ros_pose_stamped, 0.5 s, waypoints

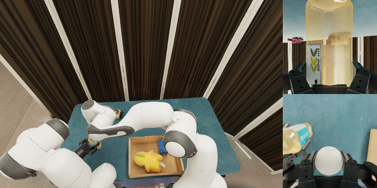R 321 287 233, -3 -1 -100, 5 -100 1, 39. L 329 379 100, 80 -54 -25, 56 83 0, 63. Camera -75 12 1107, 66 1 -75, 0 -100 -1
right_pose: {position: {x: 0.3210, y: 0.2865, z: 0.2329}, orientation: {x: 0.999, y: 0.026, z: -0.018, w: 0.007}}
right_gripper: {position: 0.0395}
left_pose: {position: {x: 0.3286, y: 0.3789, z: 0.0999}, orientation: {x: 0.231, y: 0.755, z: -0.181, w: 0.587}}
left_gripper: {position: 0.0633}

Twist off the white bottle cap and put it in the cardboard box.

right_pose: {position: {x: 0.3147, y: 0.1891, z: 0.2114}, orientation: {x: 1.000, y: 0.025, z: -0.002, w: 0.001}}
right_gripper: {position: 0.0000}
left_pose: {position: {x: 0.3278, y: 0.3790, z: 0.0963}, orientation: {x: 0.235, y: 0.756, z: -0.181, w: 0.583}}
left_gripper: {position: 0.0849}
